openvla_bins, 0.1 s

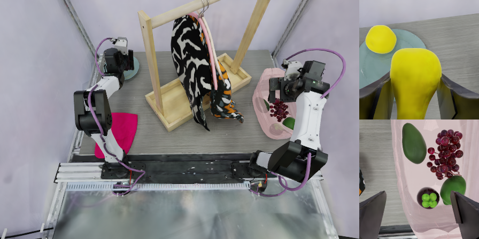R 440 -98 823, 7 -17 98, 99 -7 -8, 86. L -277 -316 982, 5 -72 69, 99 10 3, 49. Camera 902, -1 -46 -89

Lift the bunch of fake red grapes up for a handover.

134 128 133 127 130 133 254 125 121 137 127 129 121 21
